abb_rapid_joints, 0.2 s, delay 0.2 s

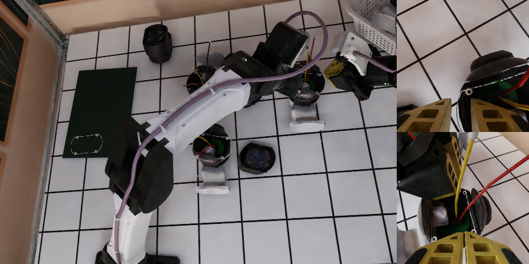R joints 9 105 72 -18 -48 -46, 422 -117 136, 30 79 -53, 94 -33 4, 0. L joints -39 124 105 -37 -7 -12, 439 -30 109, 51 -25 -83, -43 -90 1, 14. Camera -10 -20 877, 36 22 -91, 8 -98 -20
T_ROB_R: MoveAbsJ [9.0,105.4,71.8,-17.6,-47.9,-45.7], vmax, fine, tool0;
T_ROB_R: g_MoveTo 0.0;
T_ROB_L: MoveAbsJ [-39.0,124.1,104.7,-36.8,-7.4,-12.5], vmax, fine, tool0;
T_ROB_L: g_MoveTo 13.6;

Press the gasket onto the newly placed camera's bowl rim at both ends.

T_ROB_R: MoveAbsJ [9.8,105.1,72.3,-19.2,-46.5,-46.7], vmax, fine, tool0;
T_ROB_L: MoveAbsJ [-39.0,120.8,104.2,-35.9,-7.4,-12.5], vmax, fine, tool0;
T_ROB_L: g_MoveTo 13.2;
